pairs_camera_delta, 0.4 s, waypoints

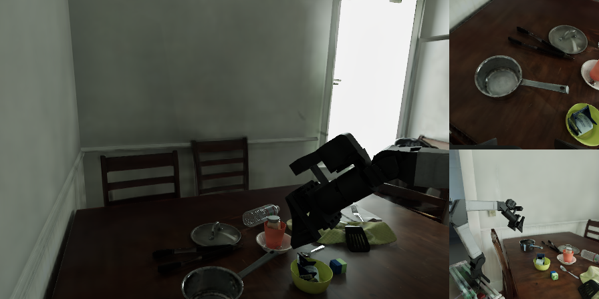R 174 193 645, -58 55 60, 63 -17 76, 74. Camera 572, 3 -98 -22

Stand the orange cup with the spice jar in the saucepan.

position x=+8 y=+3 z=+42 rotation rx=-0.8 ry=+6.0 rz=+2.7 grip=-58
